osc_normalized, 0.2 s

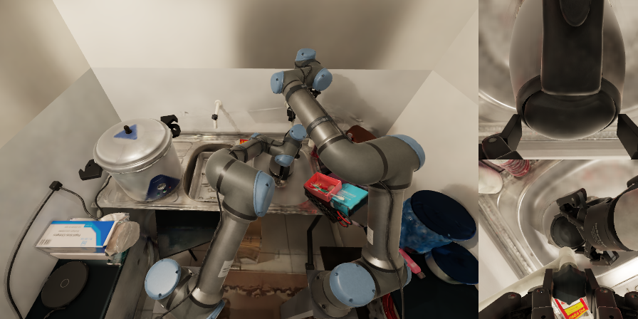R 719 -197 304, -1 0 -100, -86 50 0, 32. L 706 -196 87, 50 0 -87, 1 100 0, 88. Camera -129 42 951, 65 3 -76, 3 -100 -1

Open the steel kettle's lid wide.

[0.000, 0.000, 0.000, 0.000, 0.000, 0.000, 0.99, -0.001, -0.003, 0.000, 0.000, 0.000, 0.000, -0.63]
